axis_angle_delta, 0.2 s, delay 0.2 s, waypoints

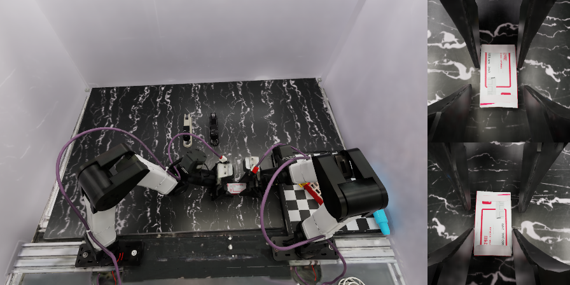R 208 -126 19, 1 92 -40, 100 -2 -2, 40. L 210 -89 20, -1 -91 -41, -100 1 1, 57. Camera -129 -37 835, 55 0 -84, -3 -100 -2

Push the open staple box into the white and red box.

right position: 0.0 0.0 0.0; rotation: 0.63 -0.66 0.41 0.9; gripper: 3.7
left position: 0.1 -0.1 0.2; rotation: -0.83 -0.52 -0.18 0.4; gripper: 5.8
